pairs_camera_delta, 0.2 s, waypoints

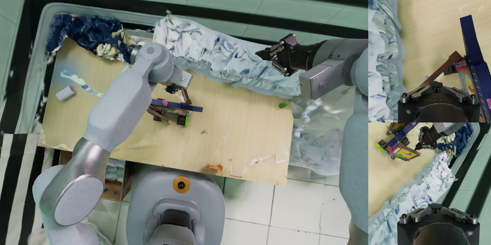R 204 -191 514, -34 -39 86, -42 -75 -51, 0. L -13 -146 775, 21 4 98, -43 90 6, 0. Camera 987, -1 -6 -100

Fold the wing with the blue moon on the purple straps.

R: position x=-1 y=+0 z=-1 rotation rx=-0.2 ry=-0.1 rz=+0.3 | L: position x=+32 y=+8 z=-3 rotation rx=+6.5 ry=-0.7 rz=+1.5
